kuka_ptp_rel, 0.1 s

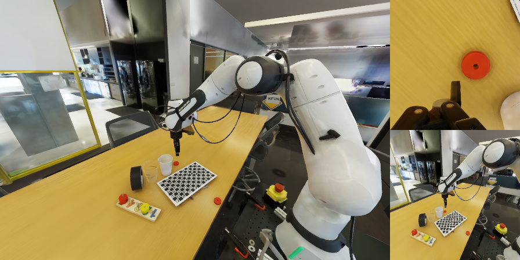R joints -9 37 9 -98 -8 135 -52, 675 -15 102, 0 -1 -100, -83 56 -1, 54. Camera 108 450 609, 60 -67 -43, -74 -68 3

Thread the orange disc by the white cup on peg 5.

PTP_REL {A1 -0.03, A2 0.69, A3 0.00, A4 -0.02, A5 -0.33, A6 0.76, A7 0.13}
GRIP(53.9)
